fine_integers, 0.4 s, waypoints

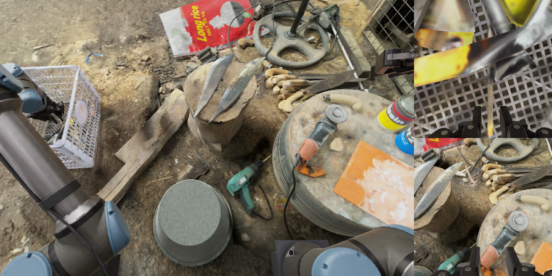R 370 -391 643, 48 0 -88, -2 -100 0, 31. L 620 661 40, -8 -1 -100, -52 85 3, 23. Camera 62 -33 982, 44 -1 -90, -1 -100 1
37013,-39073,64324,-30431,279,-7789,3123,61995,66077,3955,8336,-29492,-179,2251

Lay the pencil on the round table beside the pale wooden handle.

37014,-39072,64325,-30431,278,-7789,3217,62225,66191,3656,8342,-29487,-222,2186
